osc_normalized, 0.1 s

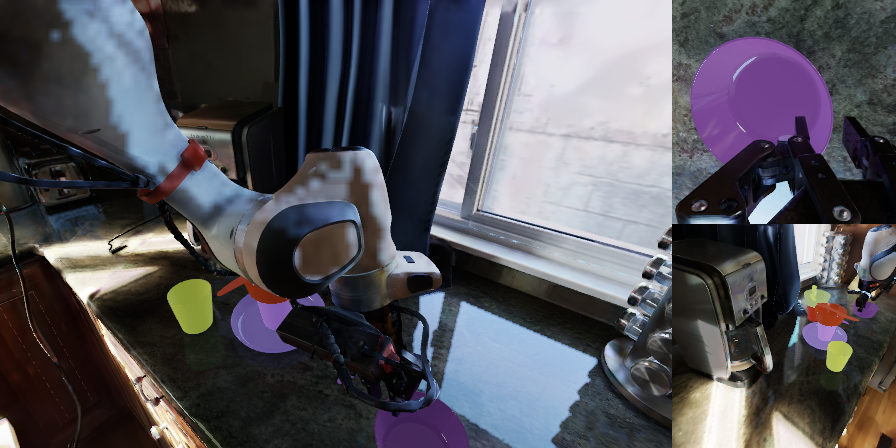R 471 -265 59, -1 -27 -96, -2 96 -27, 32. Camera 204 -396 487, 68 57 -47, 64 -77 0

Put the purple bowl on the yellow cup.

[0.002, -0.002, -0.018, -0.001, 0.001, -0.003, 0.27]
